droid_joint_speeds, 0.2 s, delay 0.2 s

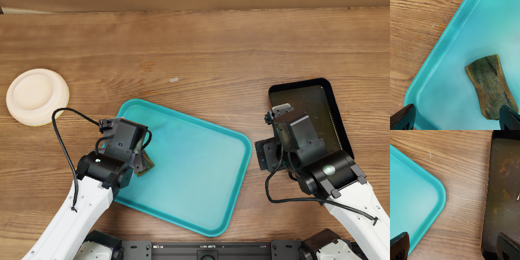R joints 25 63 50 -50 4 9, 251 -149 173, 47 13 -87, 27 -96 0, 73. L joints -20 66 41 -48 -22 -28, 237 231 123, 39 26 -88, 23 -96 -18, 69. Camera 35 24 915, 32 2 -95, 0 -100 -2

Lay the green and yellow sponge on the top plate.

[0.00, 0.00, 0.00, 0.00, 0.00, 0.00, 0.21, 0.01, 0.13, -0.08, 0.19, -0.01, 0.01, 0.25]
